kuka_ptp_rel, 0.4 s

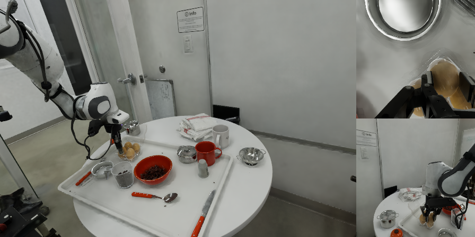R joints 25 51 -6 -97 8 149 52, 622 216 64, 0 0 -100, 60 80 0, 37. Camera 133 -518 585, 73 53 -43, 53 -84 -13

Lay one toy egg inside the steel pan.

PTP_REL {A1 0.47, A2 -5.17, A3 -0.57, A4 -2.10, A5 -0.54, A6 -2.96, A7 0.42}
GRIP(0.3)
